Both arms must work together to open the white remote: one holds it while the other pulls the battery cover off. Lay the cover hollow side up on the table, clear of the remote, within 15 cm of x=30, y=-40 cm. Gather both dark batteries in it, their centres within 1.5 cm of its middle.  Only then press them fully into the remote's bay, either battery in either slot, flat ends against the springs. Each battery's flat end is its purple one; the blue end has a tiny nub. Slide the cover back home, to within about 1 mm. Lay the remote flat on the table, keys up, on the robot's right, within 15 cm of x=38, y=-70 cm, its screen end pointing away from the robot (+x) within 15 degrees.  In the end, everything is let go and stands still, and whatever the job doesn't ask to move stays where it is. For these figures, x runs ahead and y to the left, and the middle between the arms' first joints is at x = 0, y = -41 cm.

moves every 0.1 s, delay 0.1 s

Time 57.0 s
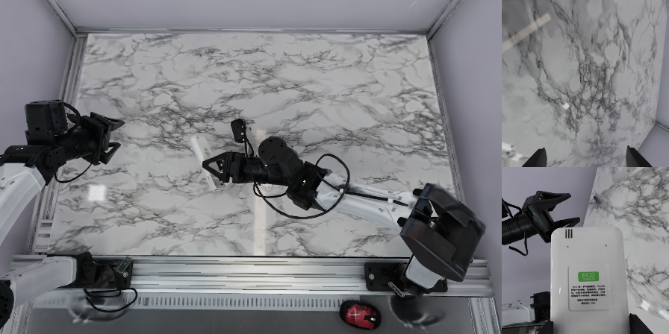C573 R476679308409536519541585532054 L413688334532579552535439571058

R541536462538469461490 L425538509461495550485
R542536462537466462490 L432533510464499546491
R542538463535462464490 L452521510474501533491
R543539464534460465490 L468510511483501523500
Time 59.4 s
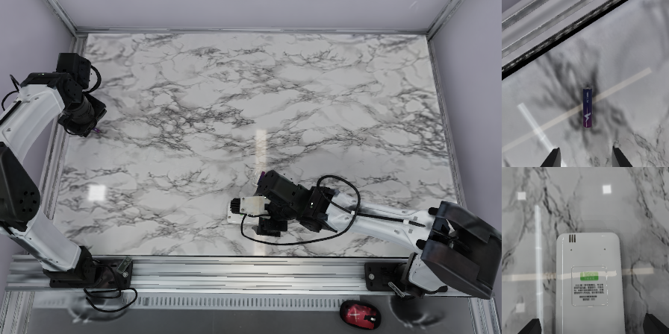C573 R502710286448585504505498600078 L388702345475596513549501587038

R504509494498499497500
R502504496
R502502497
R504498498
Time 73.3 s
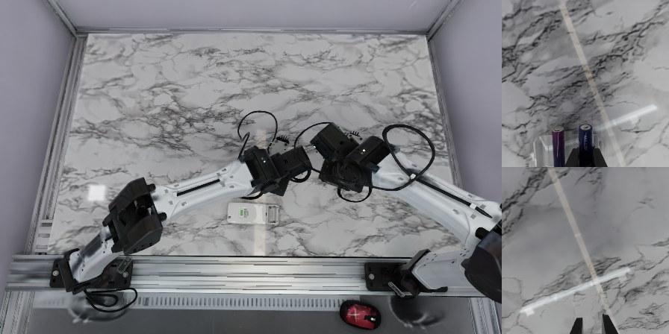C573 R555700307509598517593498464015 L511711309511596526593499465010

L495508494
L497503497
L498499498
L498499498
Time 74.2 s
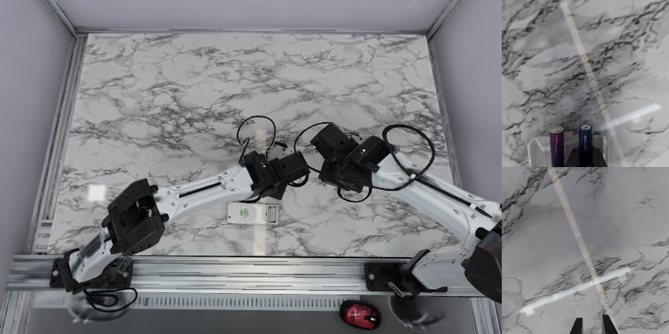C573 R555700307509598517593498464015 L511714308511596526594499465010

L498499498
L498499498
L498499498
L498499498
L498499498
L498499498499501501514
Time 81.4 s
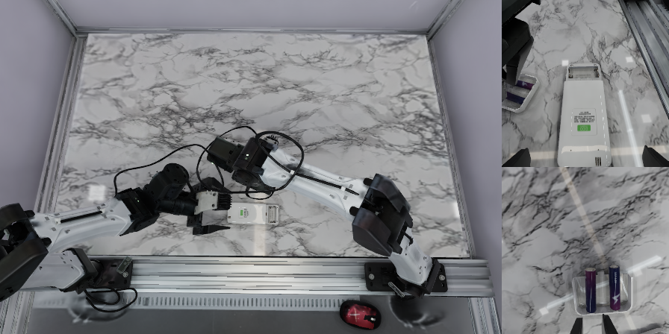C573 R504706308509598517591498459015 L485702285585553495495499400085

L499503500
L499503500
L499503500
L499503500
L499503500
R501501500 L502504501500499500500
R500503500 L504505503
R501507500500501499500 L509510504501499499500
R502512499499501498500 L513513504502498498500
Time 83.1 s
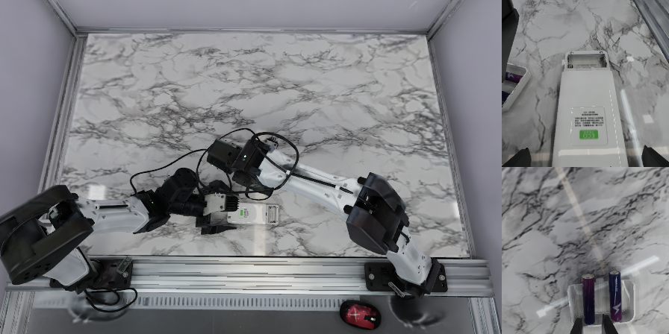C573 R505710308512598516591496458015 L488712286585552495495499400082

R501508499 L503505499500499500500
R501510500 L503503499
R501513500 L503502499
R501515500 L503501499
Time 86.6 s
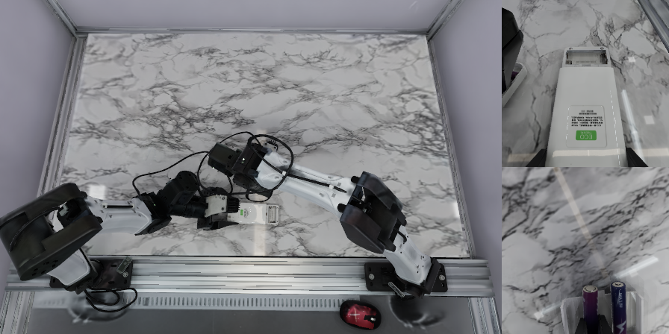C573 R505714307513598515591494458009 L489714286585552496496499400055

R499479500
R497470499499499502500
R496464497498498504500
R495460487495494509500
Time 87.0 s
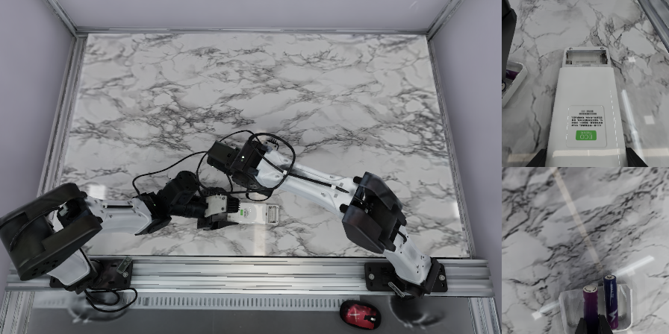C573 R506711307515598515591493458009 L489714286585552496496499400055

R493456478493490514500
R494454464489484521500
R496455453486480524500
R498467446484478526500
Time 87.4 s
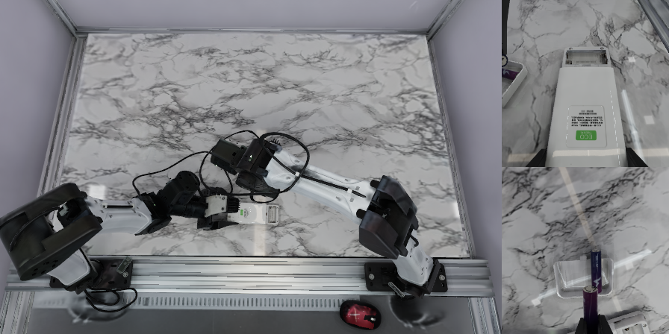C573 R507703301508599509593496465009 L489714286585552496496499400055

R496478446483477526500
R498495451484479523500
R497504457486482520500
R495510471491487516500
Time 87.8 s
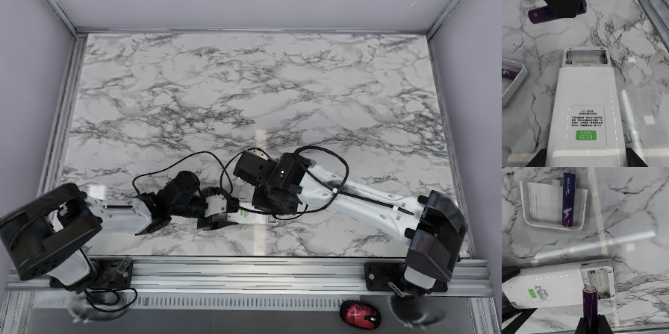C573 R512700286493599493598506480009 L489714286585552496496499400055

R493511481494491512500
R490506491497494510500
R491501495499496508500
R491497496499497508500
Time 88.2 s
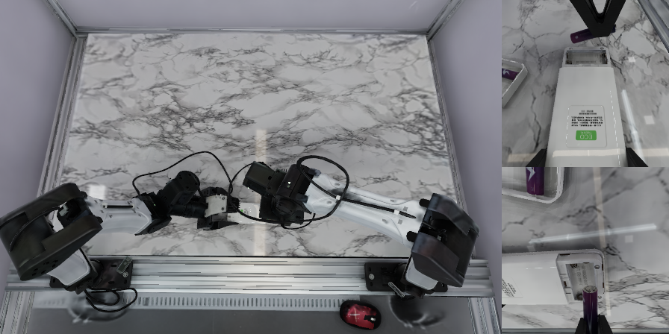C573 R515706281490599487599508486009 L489714286585552496496499400055

R491495496499497507500
R491494497499497507500
R491492497499497507500
R491492497499497507500
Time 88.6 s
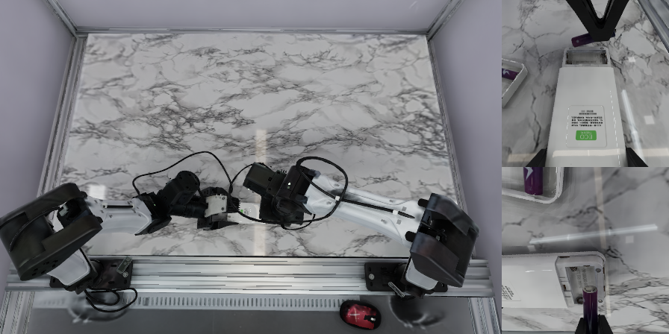C573 R515706281489599487599509486009 L489714286585552496496499400055

R491492497499497507500
R492493497499498506500
R495493498499498505500
R497495498500499503500
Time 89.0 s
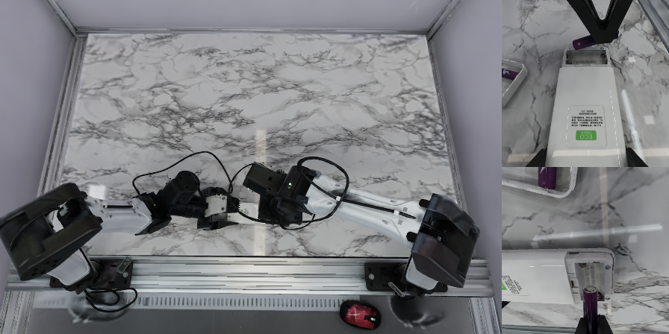C573 R513706280486598486598512487009 L489714286585552496496499400055

R499497499
hold
hold
R501501500
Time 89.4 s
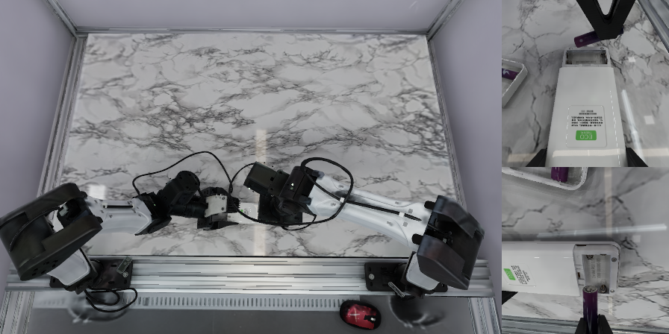C573 R512704280484598485598515488009 L489714286585552496496499400055

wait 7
R499503502500500501500
R497505503500500502500
R497509504499500503500
R497512504499500503500
R498513504
R499514504
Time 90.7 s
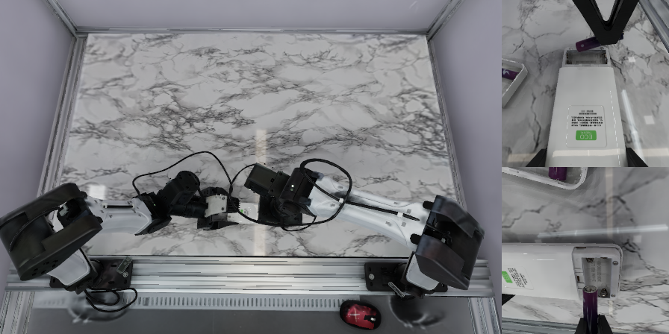C573 R512706280483597485598516489009 L489714286585552496496499400055

R500514503
R501514503498500500500
R501513503
R501511503
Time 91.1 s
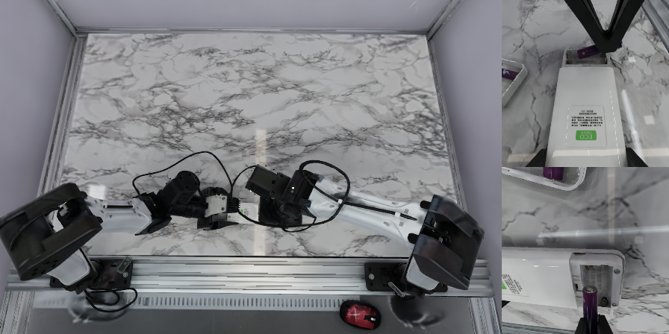C573 R512708279481597486598517489009 L489714286585552496496499400055

R502511505499500498500
R502511507
R502510508
R502509509
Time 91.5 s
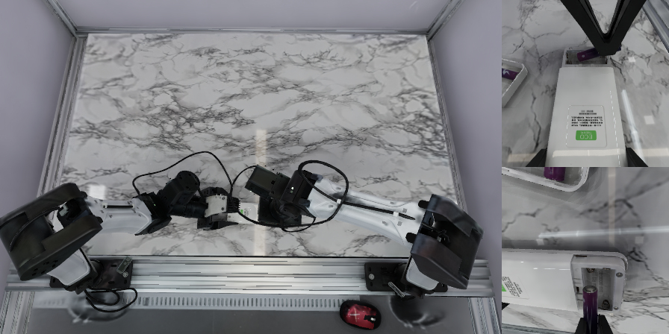C573 R512709279482597485598517489009 L489714286585552496496499400055

R501506509
R500505509
R499505508
R499505508
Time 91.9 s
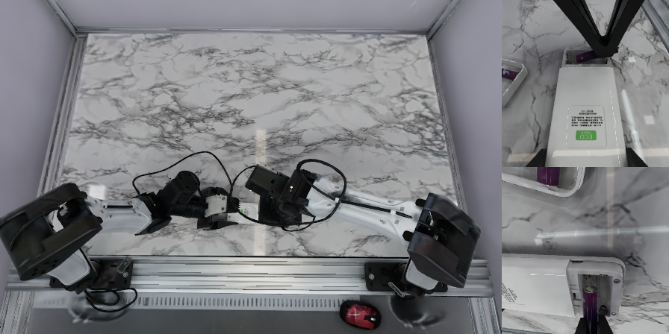C573 R512710280482597485598516489009 L489714286585552496496499400055

R499505508500501500514
R498504508500501500509
R498501506501501501506
R497499504
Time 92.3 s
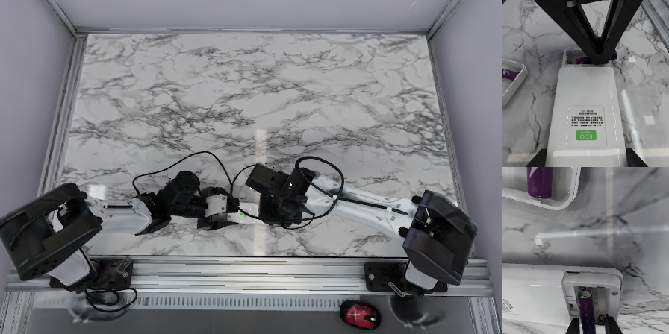C573 R513711281483597484598516488019 L489714286585552496496500400055

R497497502
R498497501
R499497500
R499495500
R500493500
R500489500
R500485499500500500500
R501481500501500499500
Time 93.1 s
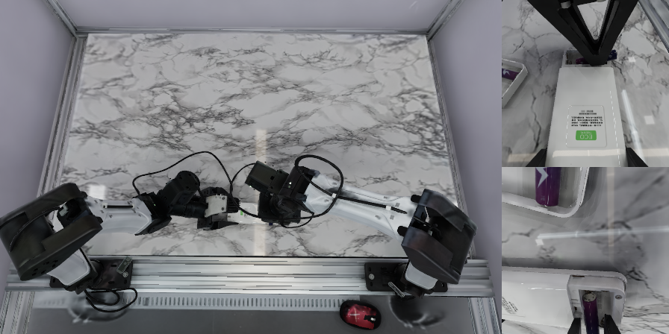C573 R512711282482597485598517488018 L489714286585552496496500400055

R505480500
R507483501506501496500
R508485502511502495500
R507488500518503493495
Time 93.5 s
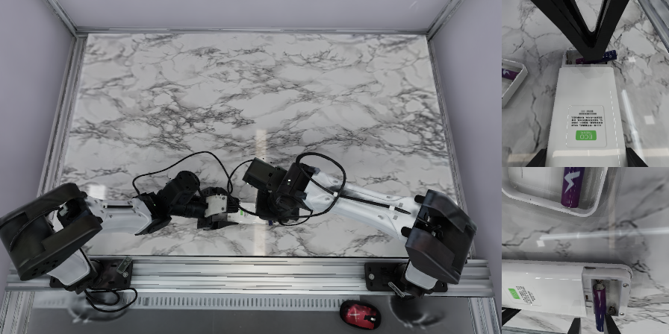C573 R511708283482598487598516488018 L489714286585552496496500400055

R505489498523503492495
R504492492523502491492
R505496491521502492493
R508498495518503493495
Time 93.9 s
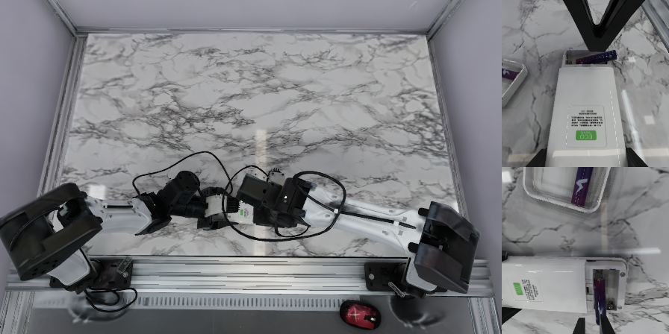C573 R510706282489599505599512493009 L489714286585552496496500400055

R508499496513503495500
R509500495509502496500
R509501492506501496500
R509501491504501496500
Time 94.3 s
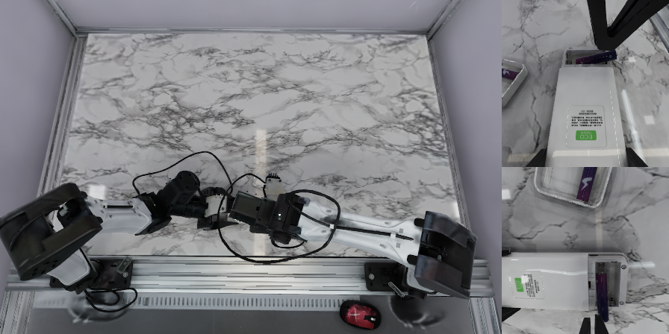C573 R510705281493598516599508494004 L489714286585552496496500400055

R509501492503501497500
R509501494502501497500
R510501496502502498500
R510501496502501498500
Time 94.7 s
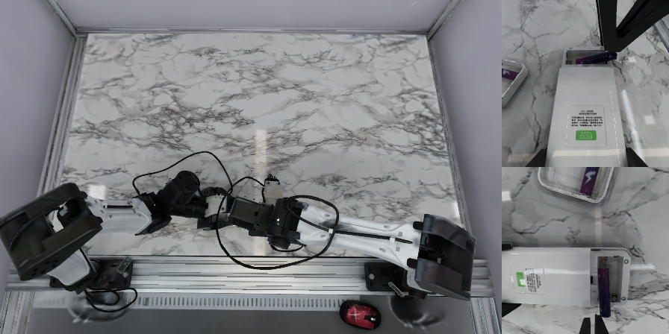C573 R509705280493598517600508495004 L489714286585552496496500400055

R510501496502501498500
R510501496502501497500
R508500497
R505498498
R504498499
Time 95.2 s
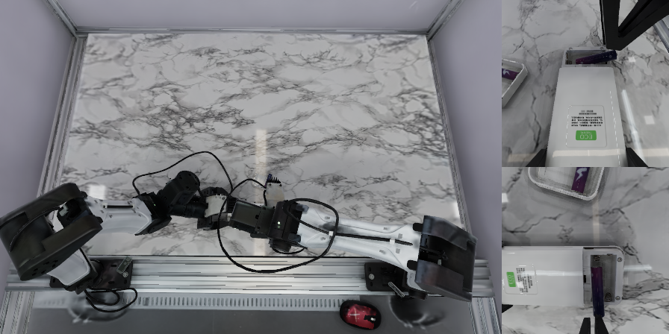C573 R511706279494598519600507495004 L489714286585552496496500400055

R504499500
R503501500
R502502499
hold
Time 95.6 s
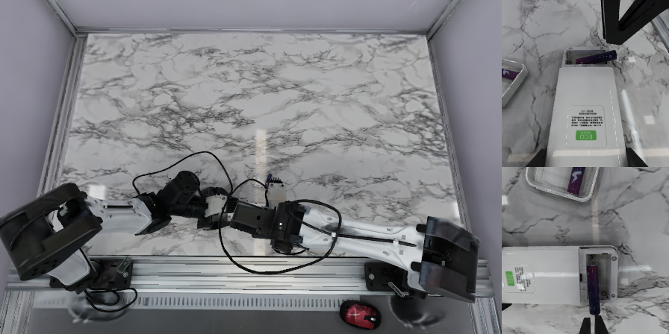C573 R512705279495598519600506494004 L489714286585552496496500400055

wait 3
R499502500
R499503500500500501500
R500505500
R501507501
R499507501
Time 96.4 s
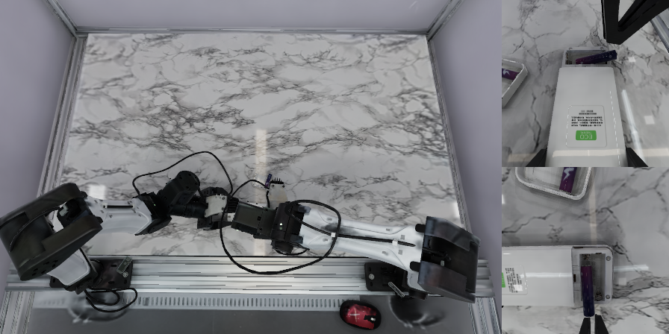C573 R513707278497598519600504494004 L489714286585552496496500400055

R496507502500500503500
R495506503500500503500
R494506503500500504500
R494505503500500503500
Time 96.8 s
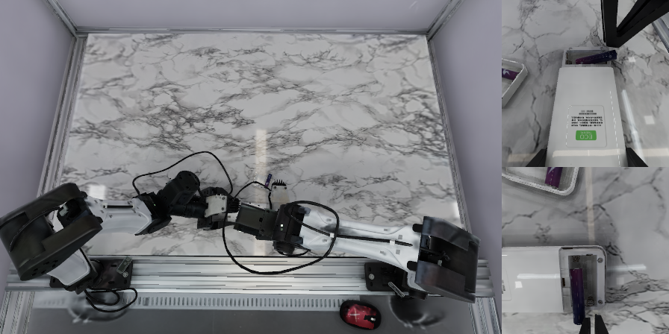C573 R514709278498598519600504494004 L489714286585552496496500400055

R495505503
R494503504
R495503505
R495504507
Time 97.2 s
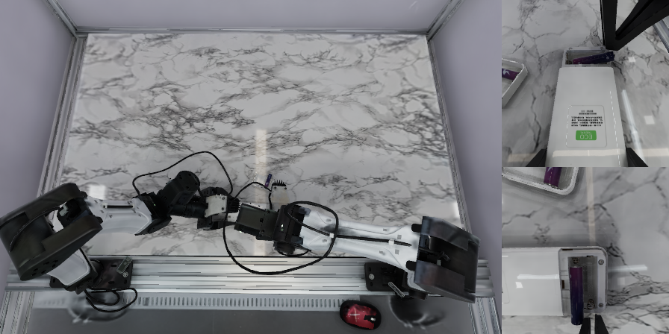C573 R514710278497598519600504494004 L489714286585552496496500400055

R495504509
R495505509
R495505510
R495506512
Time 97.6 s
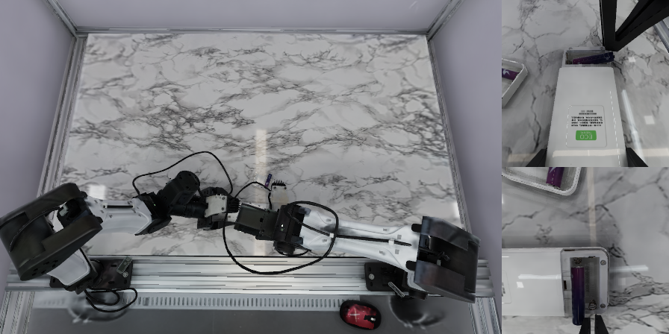C573 R514710278497598519600505494004 L489714286585552496496500400055

R495506512
R495507512
R494508511
R494510511
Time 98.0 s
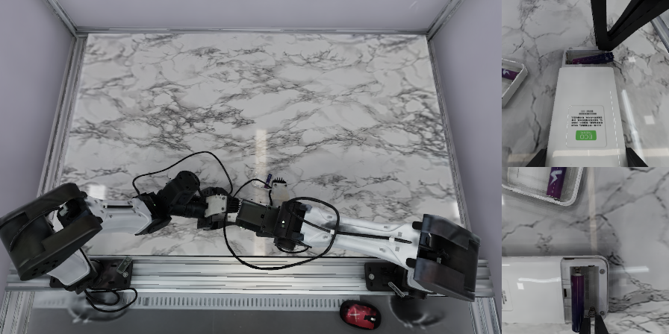C573 R514710280496598519600505494004 L489714286585552496496500400055

R493512510
R494511509
R495511508
R495509507
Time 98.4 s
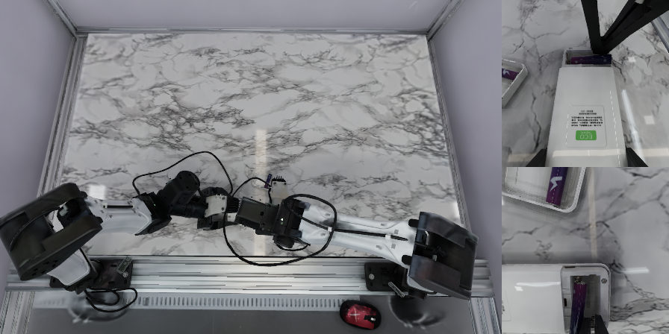C573 R514711281496598519600505494004 L489714286585552496496500400055

R495509506
R495509506
R495509505
R496507505
R496505504
R496500501499500500500
R496495499
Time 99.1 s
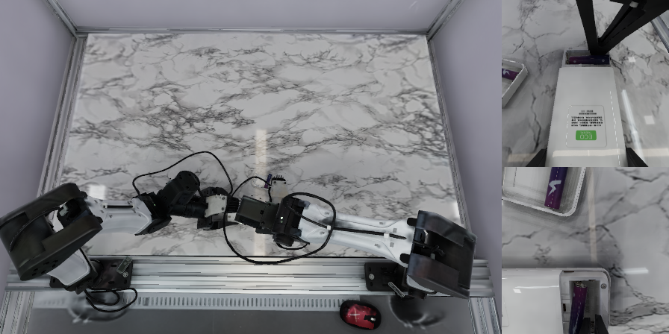C573 R514711282497598519600504494004 L489714286585552496496500400055

R496491497
R495487497
R495485497
R493484497
R492485498499501503500
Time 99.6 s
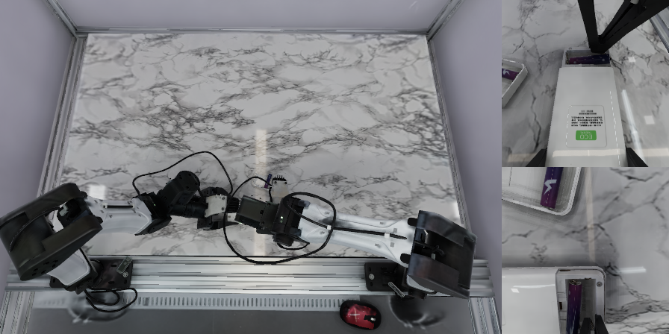C573 R515711282498598519600503494004 L489714286585552496496500400055

R492486498500501504500
R492487498500500504500
R492488498500500504500
R492488498500500504500
R492488498500500504500
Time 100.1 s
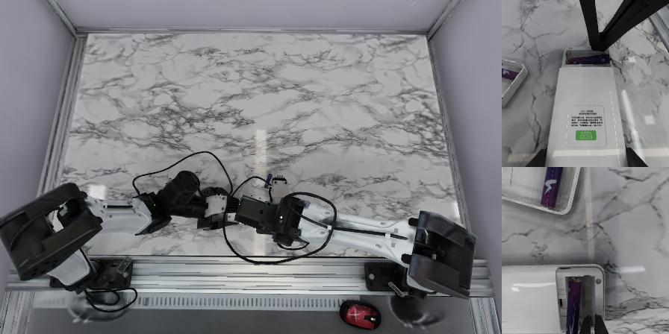C573 R515710281499598519600503494004 L489714286585552496496500400055

R493490499500500503500
R496495499
hold
R501503499
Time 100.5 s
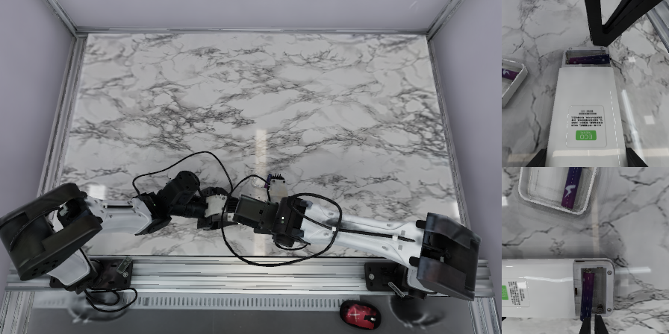C573 R513707281495598519600506494004 L489714286585552496496500400055

R501503499
R501503499
R501502500
R501502500
R501502500
R501502500
R501502500
R501502500
R501502499
R500503498
R500503495
R499504493
R500506494
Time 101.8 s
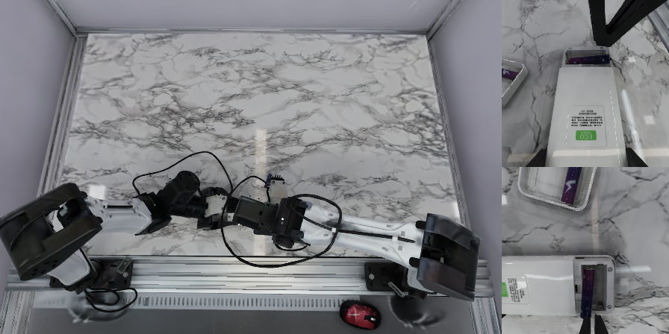C573 R512707280495598519600506494004 L489714286585552496496500400055

R500508496
R502509499
R503510500
R503510500
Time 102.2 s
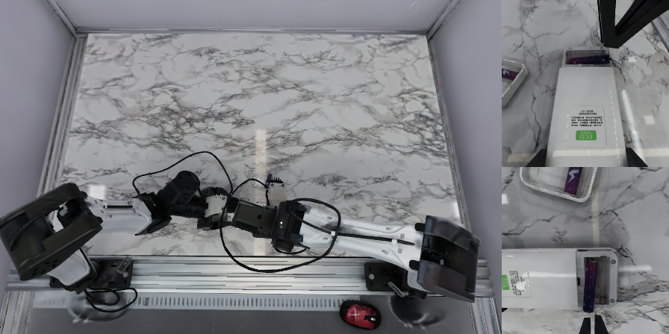C573 R512707279495598519600507494004 L489714286585552496496500400055

R504510499
R504509500
R504509499
R503508500
R503508500
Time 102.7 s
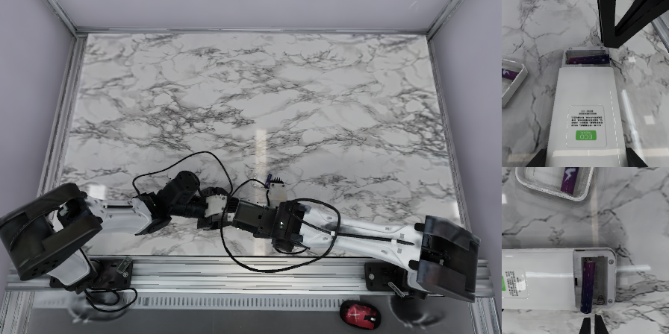C573 R512707279495598519600506494004 L489714286585552496496500400055

R502507500
R501506500
R500504500
R500502500
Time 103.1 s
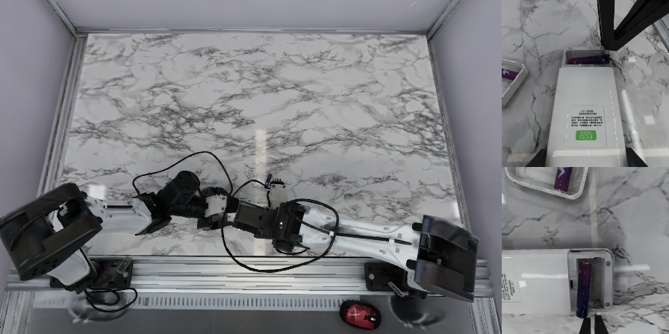C573 R513709279496598518600505494004 L489714286585552496496500400055

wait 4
R500500501
hold
R498499502
R497499502
R496499502
R494498502501500502500
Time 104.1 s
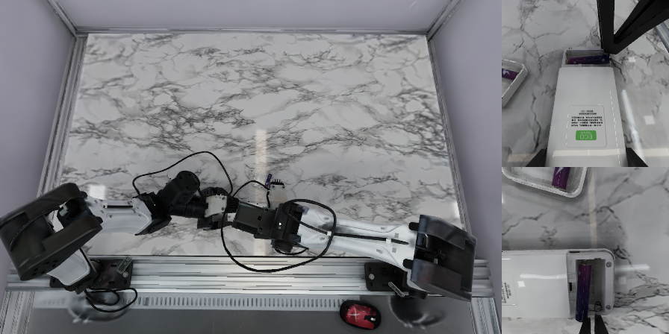C573 R513710279497598518600505494004 L489714286585552496496500400055

R494500503
R494502503
R496503503
R496504503
R497504504
R497504505
R497505507
R498505509
R498506510
R498506511
R498507511
R498509513
R498510514
R498512514
R497511512
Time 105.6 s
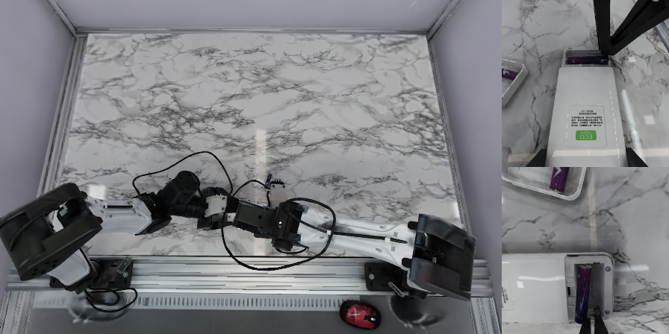C573 R513710279497598518600504494004 L489714286585552496496500400055

R497511511
R497509510
R497507509
R497507509
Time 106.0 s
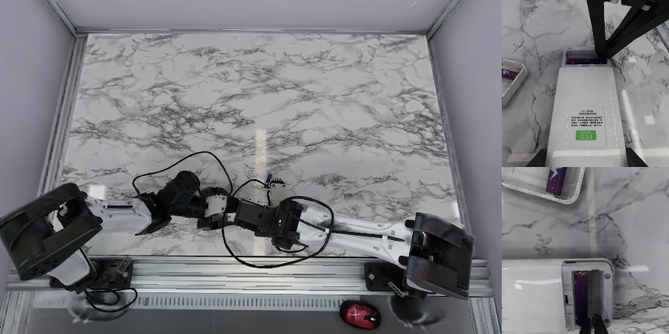C573 R514712280497598518600504494004 L489714286585552496496500400055

R497507509
R497505509
R497503508
R497499507
R497495506
R497490505
R496486504
R496485504
R494483504
R494483505
R494483506
R494485506
R495485506
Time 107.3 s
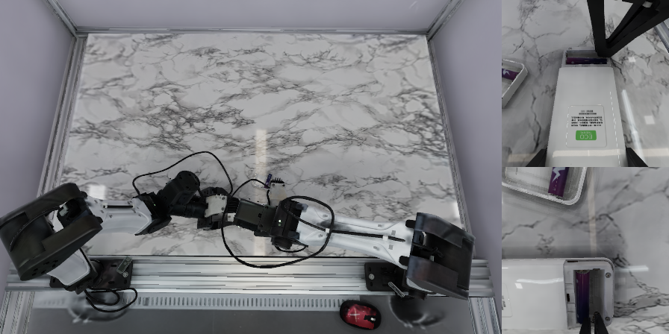C573 R513711280497598518600504494004 L489714286585552496496500400055

R495486506
R495486506
R495487505
R497490503
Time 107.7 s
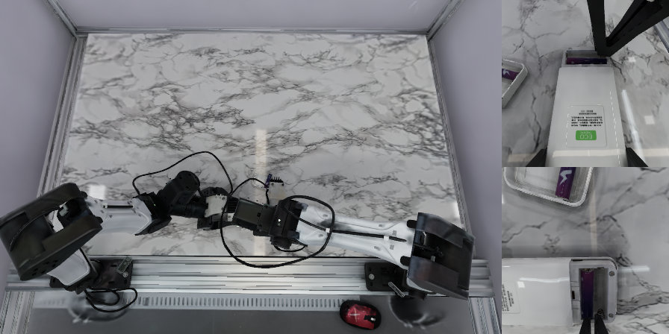C573 R512710280496598519600505494004 L489714286585552496496500400055

R500493502
R501495502
R500496502
hold
